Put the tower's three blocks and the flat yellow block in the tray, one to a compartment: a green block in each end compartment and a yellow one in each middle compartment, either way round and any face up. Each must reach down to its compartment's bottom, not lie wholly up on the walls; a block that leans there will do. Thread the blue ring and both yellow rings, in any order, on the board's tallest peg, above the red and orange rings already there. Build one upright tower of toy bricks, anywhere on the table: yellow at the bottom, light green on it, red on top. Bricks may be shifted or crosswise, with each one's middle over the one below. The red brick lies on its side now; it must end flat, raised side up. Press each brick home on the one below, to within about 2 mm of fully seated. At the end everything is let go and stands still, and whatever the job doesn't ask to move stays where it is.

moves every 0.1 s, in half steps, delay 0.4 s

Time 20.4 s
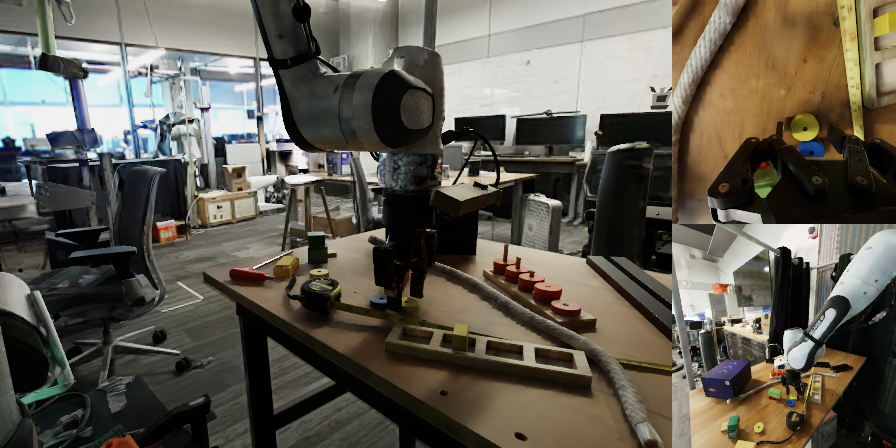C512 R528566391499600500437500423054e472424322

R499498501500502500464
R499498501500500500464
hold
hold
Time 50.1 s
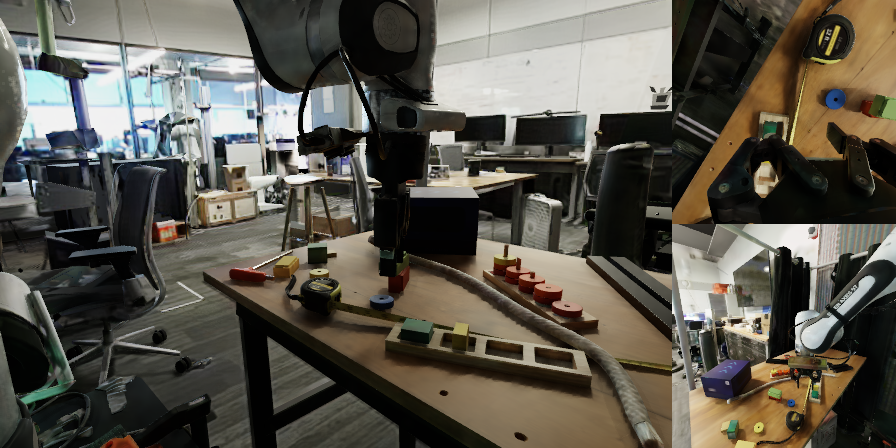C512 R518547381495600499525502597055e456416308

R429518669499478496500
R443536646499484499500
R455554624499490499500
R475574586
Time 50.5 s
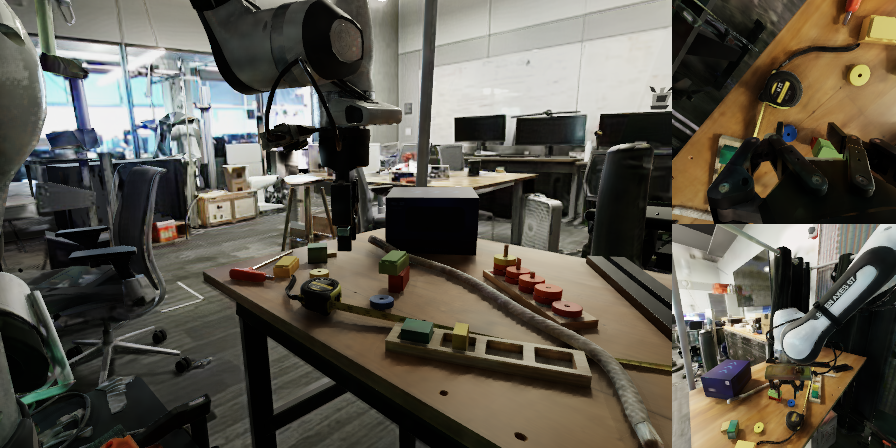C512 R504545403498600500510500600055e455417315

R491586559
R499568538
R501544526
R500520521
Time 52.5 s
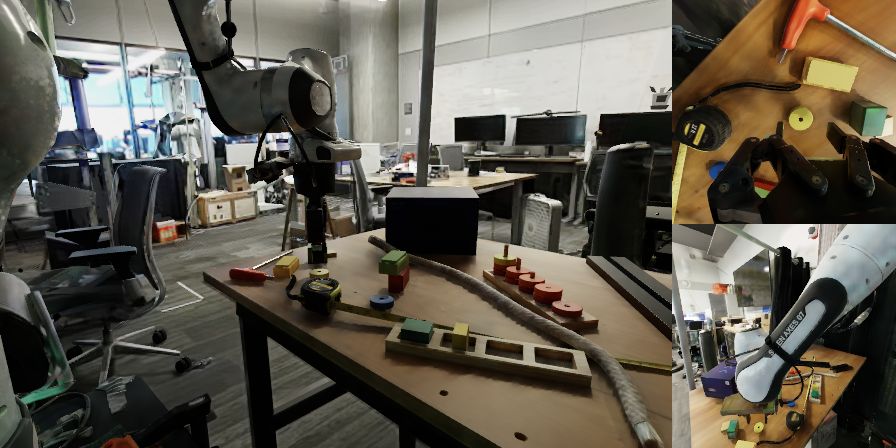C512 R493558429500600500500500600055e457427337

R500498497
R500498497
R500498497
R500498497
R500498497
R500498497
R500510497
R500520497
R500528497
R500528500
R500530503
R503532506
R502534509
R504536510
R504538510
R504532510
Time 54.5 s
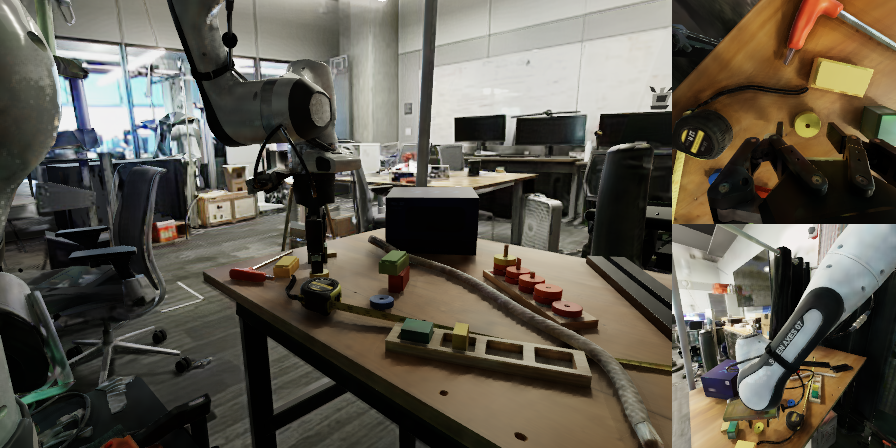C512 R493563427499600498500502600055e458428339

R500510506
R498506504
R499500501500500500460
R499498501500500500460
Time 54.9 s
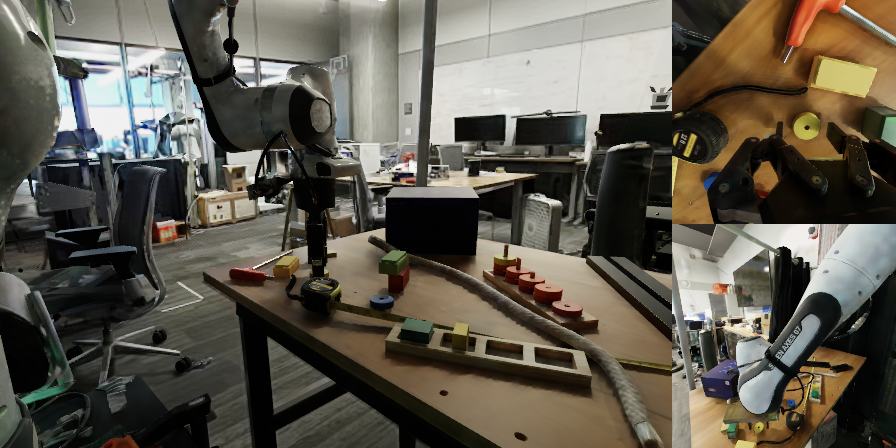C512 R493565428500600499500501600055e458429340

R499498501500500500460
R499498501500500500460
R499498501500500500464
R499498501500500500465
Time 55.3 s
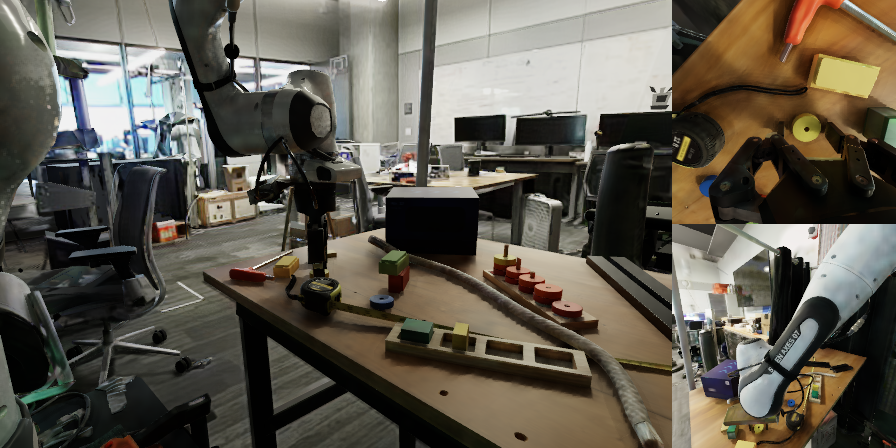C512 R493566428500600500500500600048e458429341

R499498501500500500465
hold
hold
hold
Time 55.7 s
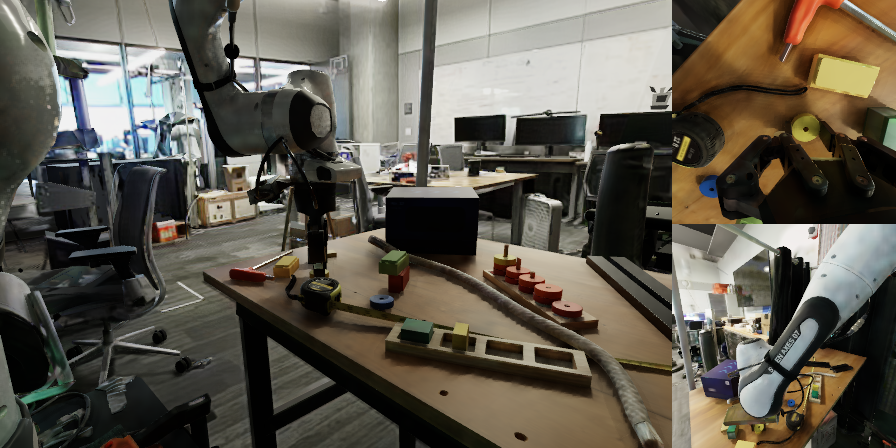C512 R493566428500600500500500600036e458429341

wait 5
R501470499
R503442497
R526402493499484499490
R549370486496468496490
R591372475496452493490
R625388466495444491490
R652432460495440491490
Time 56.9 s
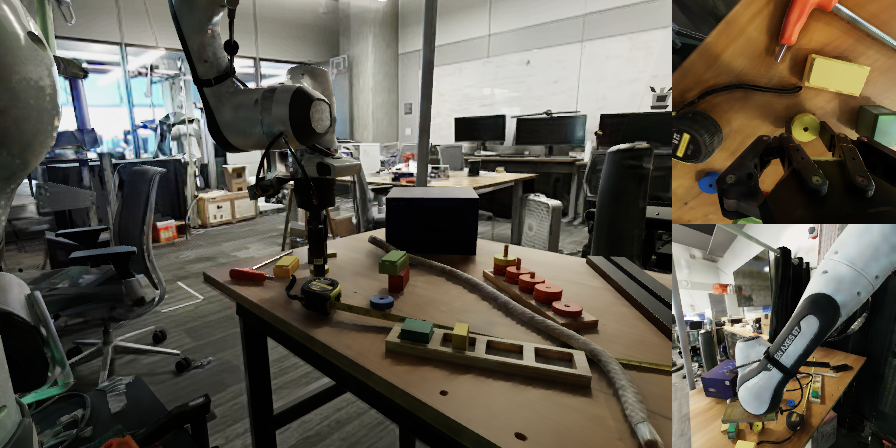C512 R494563430501600501499499600036e458428339

R665468459495440491490
R669494464495438491490
R670506468496438490490
R673512477498440491490
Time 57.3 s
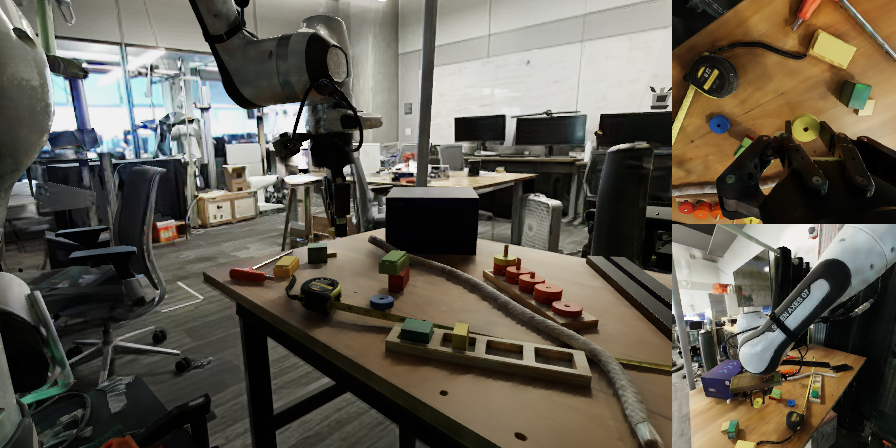C512 R506545429504600502478499597036e459424332

R675514485500440492490
R676514490502440490490
R676514493503440492490
R662520497505442493490
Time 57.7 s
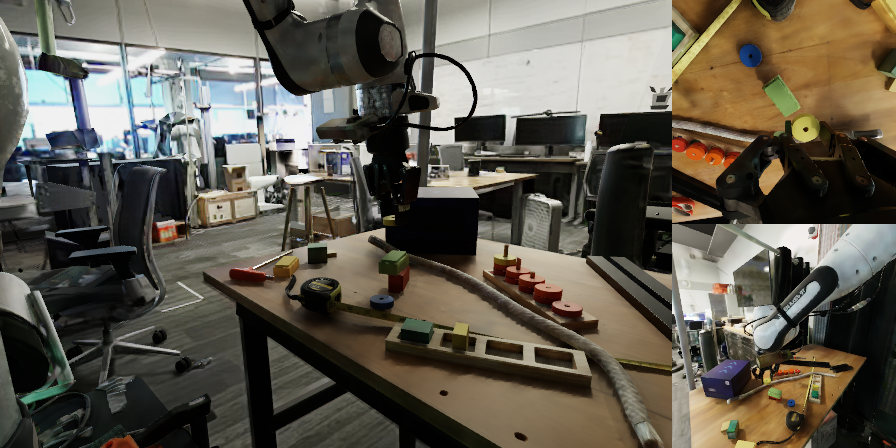C512 R530541422508600503451501587036e465425330

R649524501506444495490
R610544509506460497490
R574560514506474500490
R540552518504486502490
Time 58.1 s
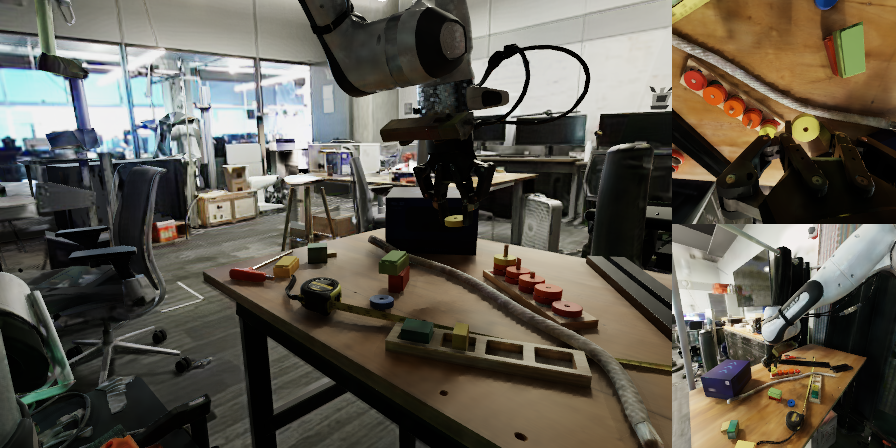C512 R556541418513599506428505569036e474429332

R519536521504492502490
R512518519504494502490
R508506515504496502490
R508502509
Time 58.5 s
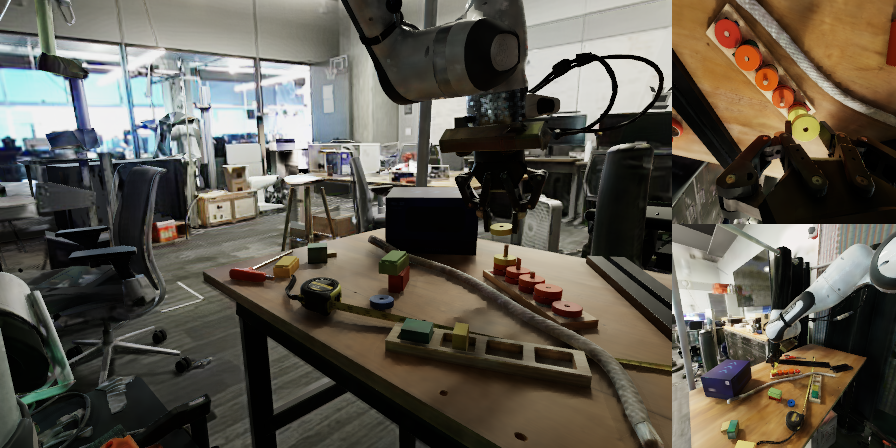C512 R571545415513599510417506555036e482435334

R508504506
R507506505
R505508503
R503506503
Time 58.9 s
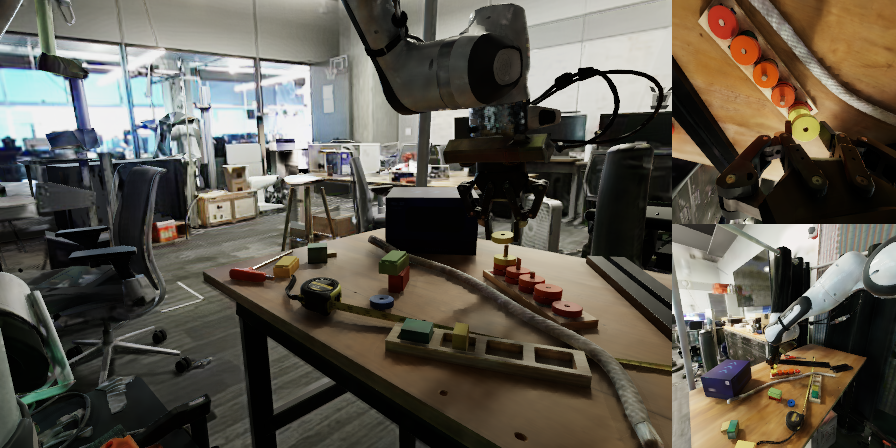C512 R572548417513599510416505554036e484437335

hold
hold
hold
hold
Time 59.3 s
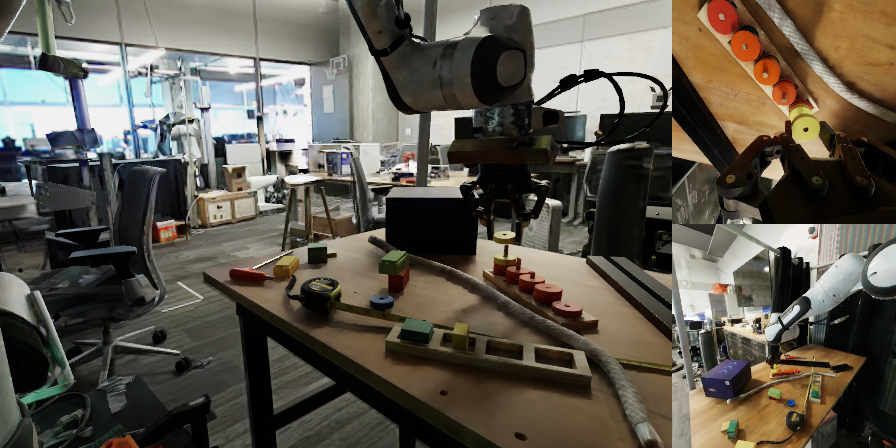C512 R573549418512599511415504553036e485438335

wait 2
R496500493
R495500488
R495500488
R493500490
R493500490
R492500491
R492500491
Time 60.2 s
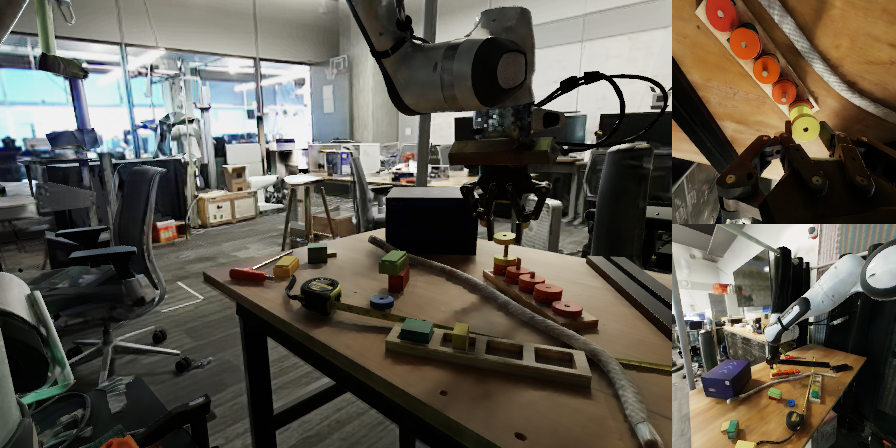C512 R574549418512599512415504553036e486439335

R492500491
R492500491
R493498493
R493496493
R495492494
R496492496
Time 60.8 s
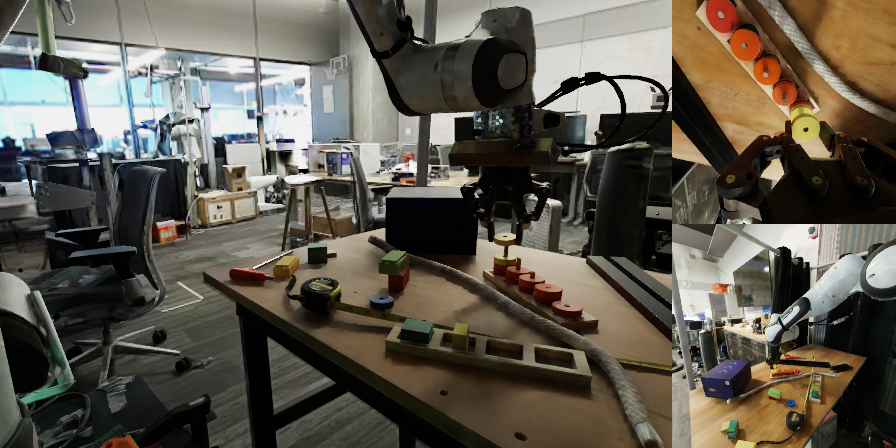C512 R574549418512599512415504553036e486439335

R499494499
R500498500
R500502500
hold
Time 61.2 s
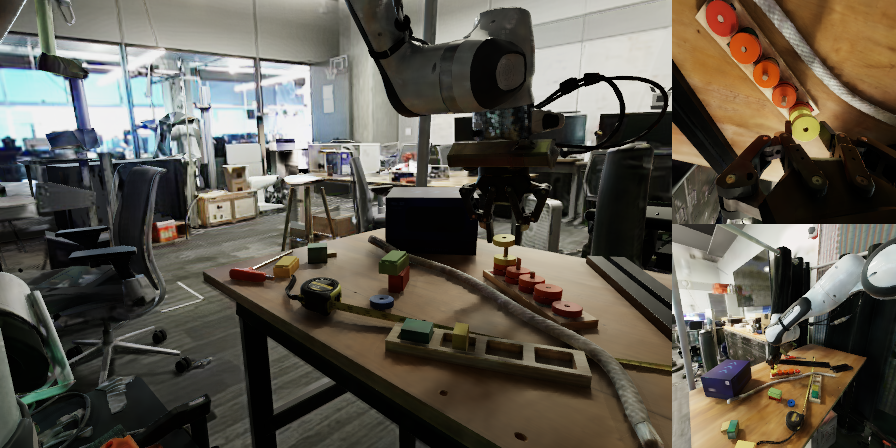C512 R573549417512599512415504553036e485438335

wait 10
R504504502
R505506503
R507506505
R507508505
R508510506
R510510508
R511512509
R512510511
R514510512
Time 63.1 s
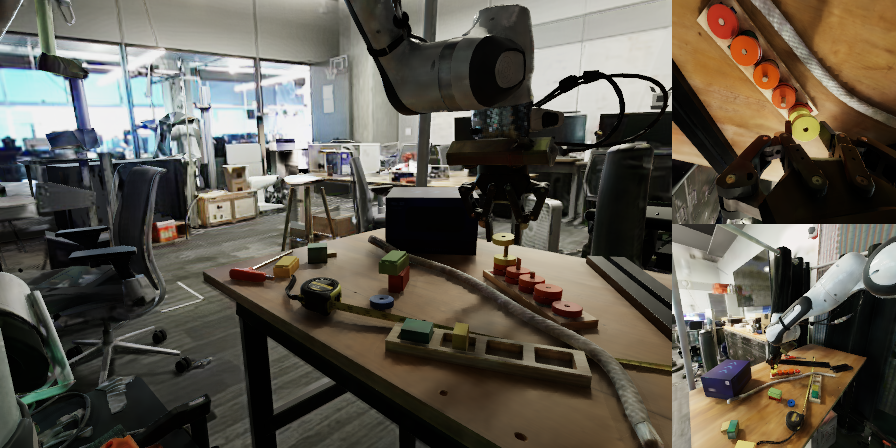C512 R572549417512599512415504553036e485437335

R515510514
R516510515
R516510515
R516510515
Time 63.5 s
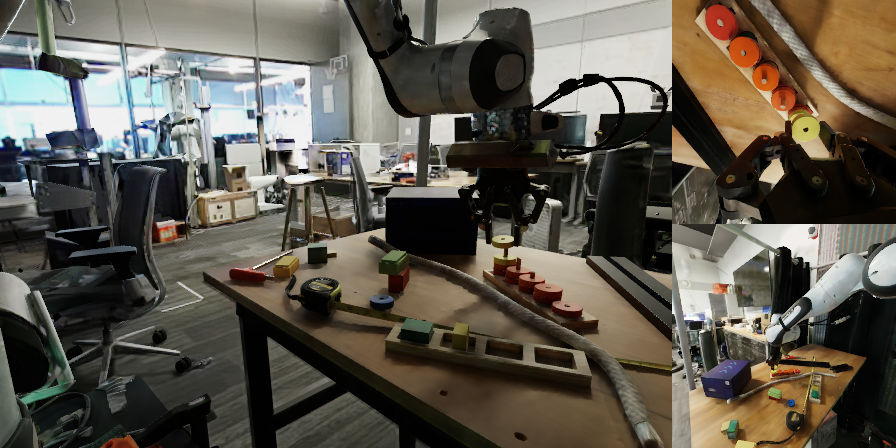C512 R572550416511599511415504553036e485438335

R516510515
R515508514
R514508512
R512508511
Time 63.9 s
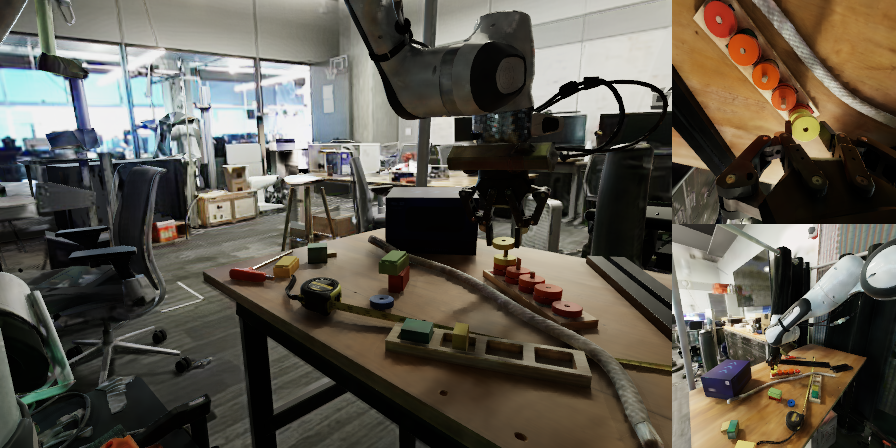C512 R573551417511599511415504553036e486439335

R511508509
R511508509
R511508509
R510508508
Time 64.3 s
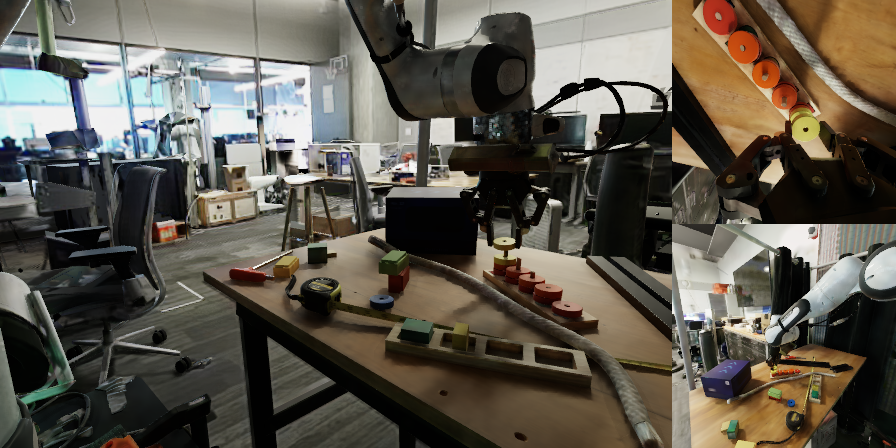C512 R573551418511599511415504553036e486439336

R508508506
R505506503
hold
R501494501
R499490499
R499492499
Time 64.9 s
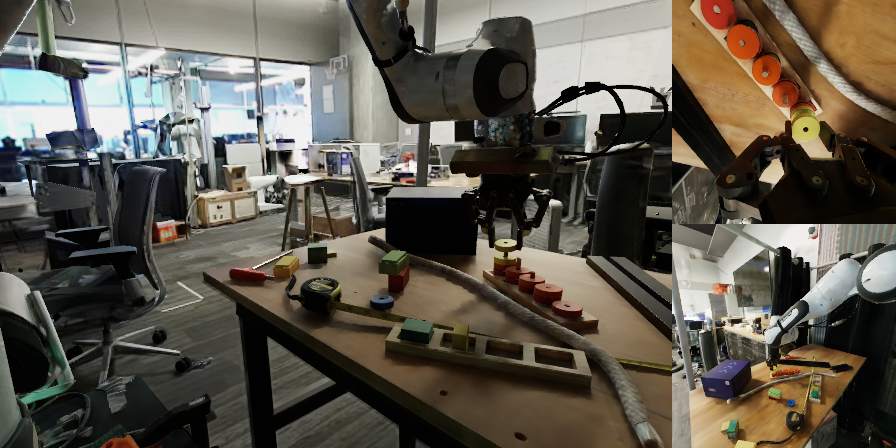C512 R574552419512599511415504553036e487440337

R497494497
R496496496
R496496496
R496496496
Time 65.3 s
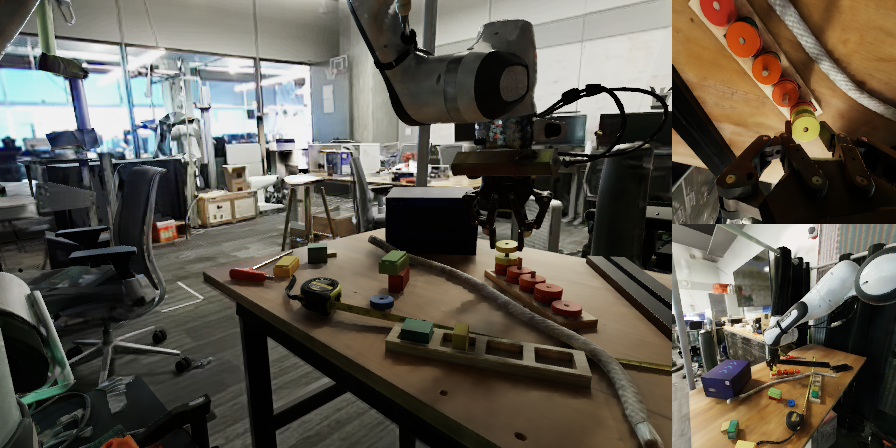C512 R575553419512599512415504553036e487441337

R496496496
R496496496
R496496496
R496498496
R493500495
R493500495
R493502495
R493500495
R495500497
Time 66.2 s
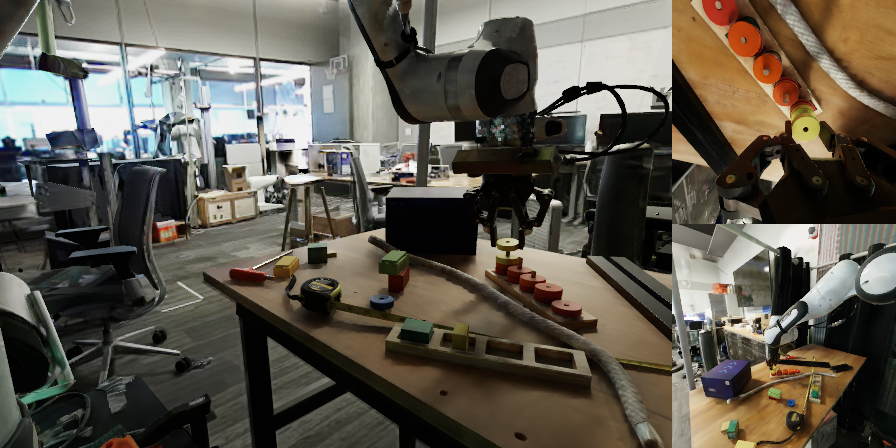C512 R575552419512599512415504553036e487441337

R496500498
hold
hold
hold
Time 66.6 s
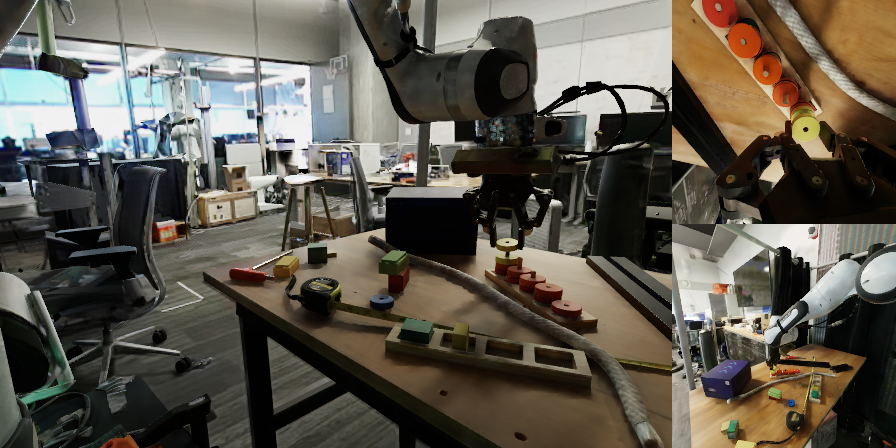C512 R575552419512599512415504553036e487441337

hold
R500508503496498504490
R500514503493498507490
R503518506491500508490
R509522513491500508490
R515520516494500505490
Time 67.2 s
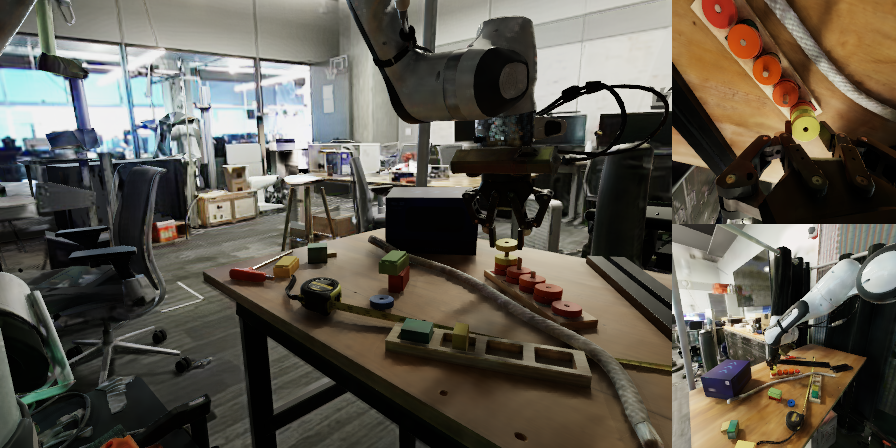C512 R574552418512599511415504553036e487440336

R516520518
R518518517
R518514517
R518510517
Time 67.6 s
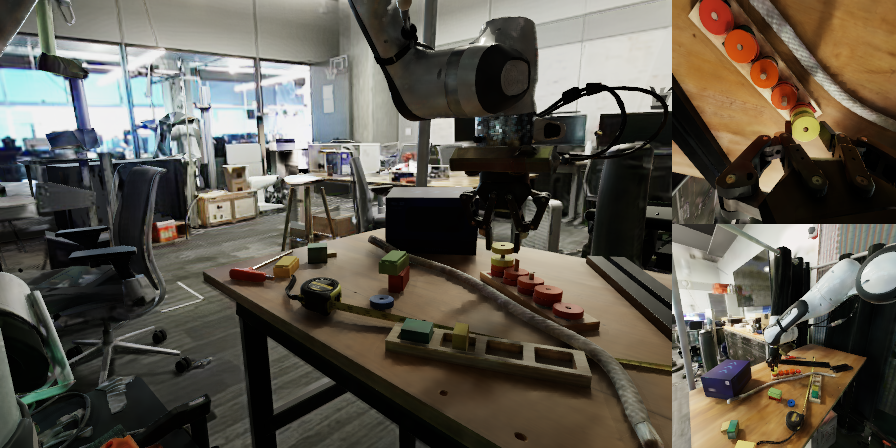C512 R572553417507599507415502553036e487441337

R518510517
R518510517499500499516
R518508517499500499516
R515506514499500499516
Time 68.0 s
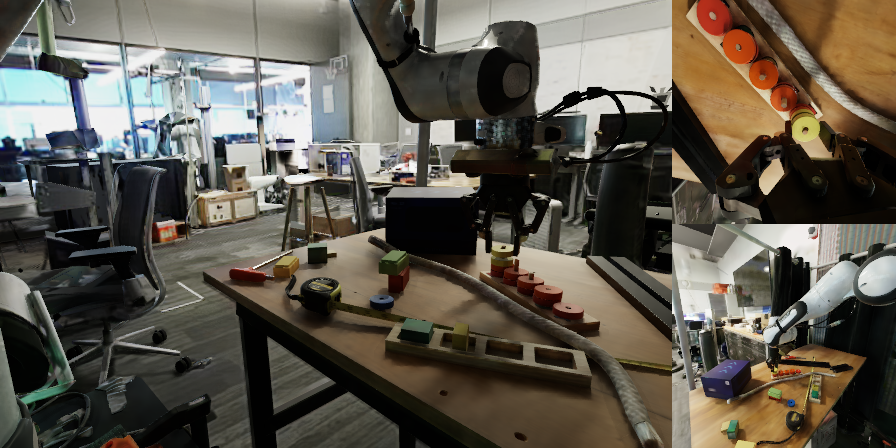C512 R572554417506600506415502553036e488442337

R511502509499500499510
R504472504
R500442500
R473434494497522500529
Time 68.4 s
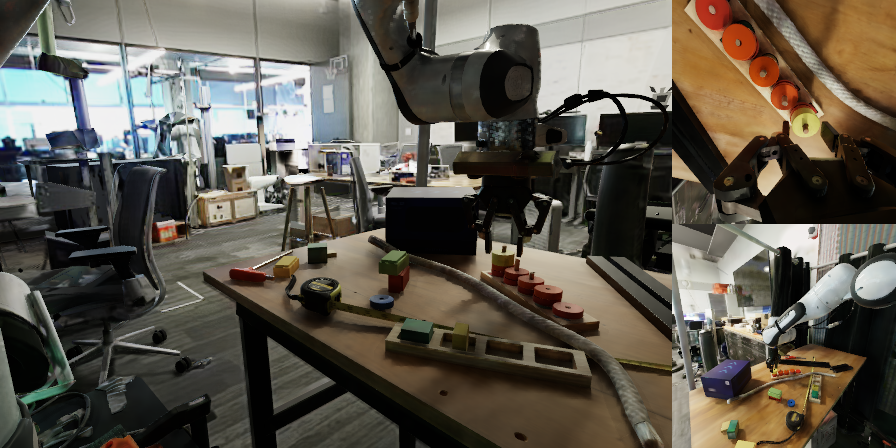C512 R574555418506600506415502553045e489444338

R448434487497542500529
R419450479496564501526
R398466470496578504518
R385478461496586504510
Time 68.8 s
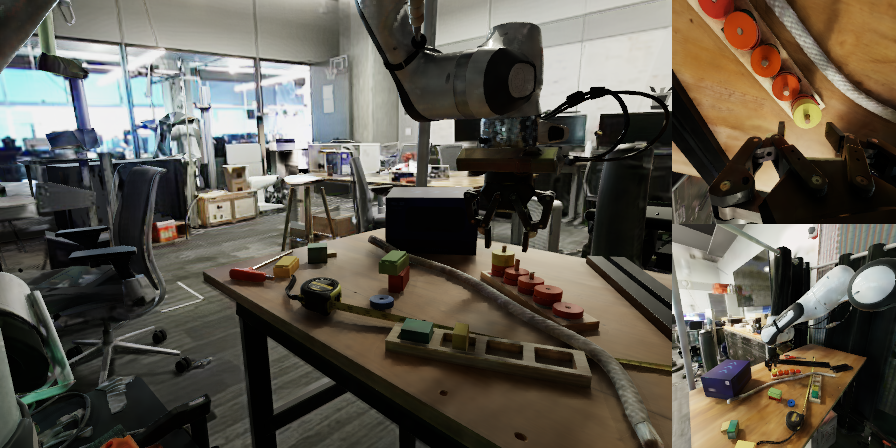C512 R575553420506600506415501553053e489445339

R382484455496588504500
R382484453496590504500
R384484451498590504500
R385484450500592503500
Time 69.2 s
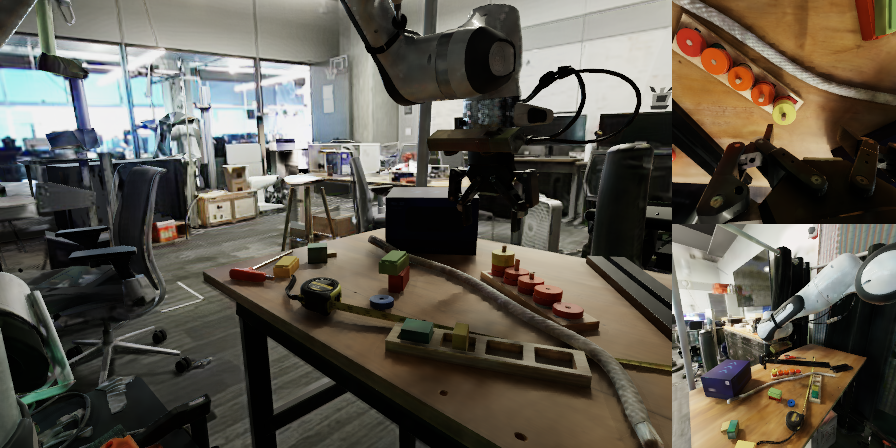C512 R567547422506600504434501575079e484440339

R385484450501592504500
R388486453503592503500
R393488456504592502500
R402492459505586503500
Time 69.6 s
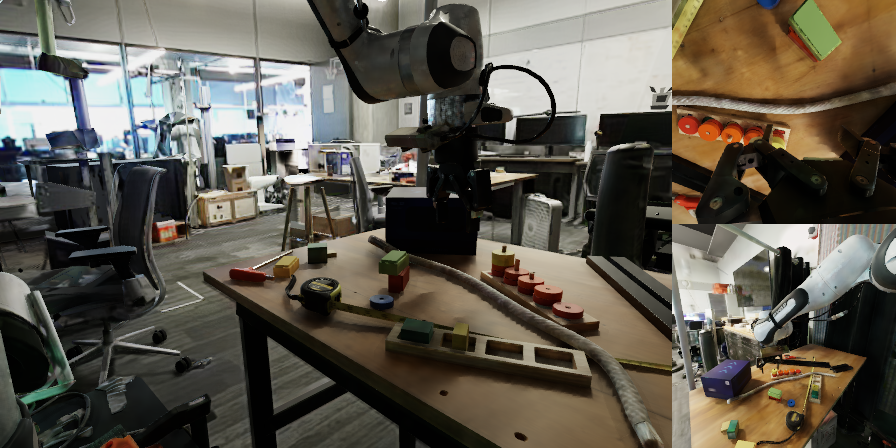C512 R552546421503600499472502596080e475434338

R411496461507580502500
R427514463507556502500
R440532466506534500500
R456530469506520500500
